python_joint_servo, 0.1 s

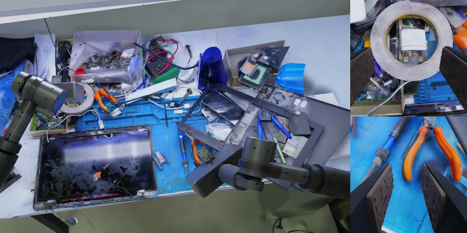R joints 134 -91 -132 -104 17 91 43, 379 -63 49, 52 16 -84, 46 -88 12, 26. L joints 51 99 -81 -82 -9 85 -27, 627 311 83, 46 -5 -89, -10 -100 0, 65. Camera 39 61 912, 50 -7 -86, -14 -99 0
right.servo_j([2.347, -1.583, -2.307, -1.807, 0.304, 1.588, 0.751])
right.gripper.move(0.026)
left.servo_j([0.896, 1.724, -1.405, -1.436, -0.163, 1.484, -0.479])
left.gripper.move(0.065)

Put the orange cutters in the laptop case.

right.servo_j([2.346, -1.574, -2.316, -1.778, 0.314, 1.543, 0.735])
right.gripper.move(0.024)
left.servo_j([0.894, 1.723, -1.407, -1.431, -0.162, 1.489, -0.483])
left.gripper.move(0.066)
